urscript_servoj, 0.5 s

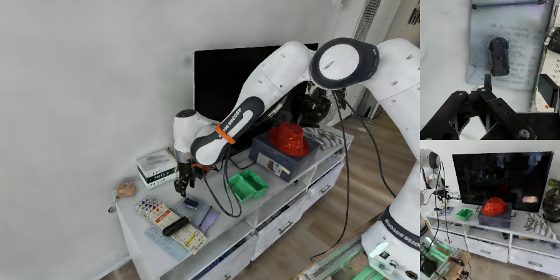R joints 21 49 20 -96 -24 141 20, 419 -510 110, 0 3 -100, 83 56 2, 58. Camera 644 51 731, -42 -74 -53, -89 46 5
servoj([0.3598, 0.8521, 0.3521, -1.6717, -0.4273, 2.4632, 0.3510])
rq_move(84)

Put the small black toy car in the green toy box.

servoj([0.3837, 0.8986, 0.3266, -1.6256, -0.4557, 2.4837, 0.3490])
rq_move(85)
